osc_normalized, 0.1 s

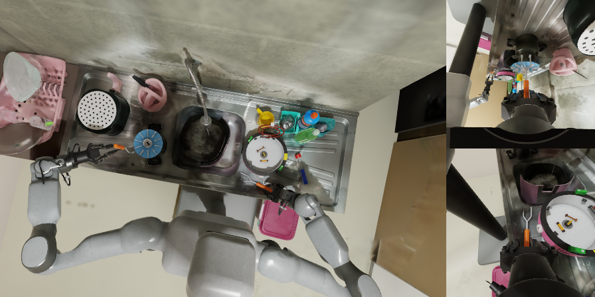R 224 -219 48, 7 46 -88, 98 -19 -2, 32. L 279 473 273, 47 -79 -39, 86 51 -1, 18. Camera 263 3 1490, 8 2 -100, 20 -98 0

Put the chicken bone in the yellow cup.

[0.085, 0.000, 0.108, 0.020, -0.045, 0.172, 0.27, 0.000, 0.000, 0.000, 0.000, 0.000, 0.000, 0.91]
